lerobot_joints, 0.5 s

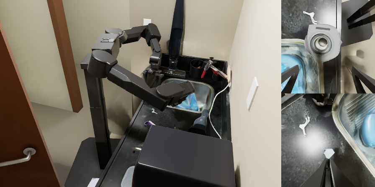R joints -68 19 84 -65 -19 78 7, 534 -39 93, -31 38 -87, 77 63 0, 6. L joints 82 -47 -107 118 65 -31 -56, 391 134 164, -9 -24 -97, -96 29 2, 99. Torso joints 0. Base. Camera 397 -1187 959, -6 82 -56, 100 7 0
{"right_j1.pos": -68.2, "right_j2.pos": 18.6, "right_j3.pos": 83.6, "right_j4.pos": -64.5, "right_j5.pos": -18.8, "right_j6.pos": 78.4, "right_j7.pos": 7.3, "right_grip.pos": 6, "left_j1.pos": 81.8, "left_j2.pos": -47.2, "left_j3.pos": -106.6, "left_j4.pos": 118.5, "left_j5.pos": 64.5, "left_j6.pos": -31.4, "left_j7.pos": -55.9, "left_grip.pos": 99, "t1.pos": 0.0, "forward.pos": 0.0, "left.pos": 0.0, "turn_left.pos": 0.0}

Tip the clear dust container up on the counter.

{"right_j1.pos": -67.2, "right_j2.pos": 33.4, "right_j3.pos": 87.8, "right_j4.pos": -84.3, "right_j5.pos": -46.8, "right_j6.pos": 62.4, "right_j7.pos": 28.1, "right_grip.pos": 2, "left_j1.pos": 82.7, "left_j2.pos": -39.1, "left_j3.pos": -102.5, "left_j4.pos": 104.7, "left_j5.pos": 64.8, "left_j6.pos": -46.3, "left_j7.pos": -44.2, "left_grip.pos": 100, "t1.pos": 0.0, "forward.pos": 0.0, "left.pos": 0.0, "turn_left.pos": 0.0}
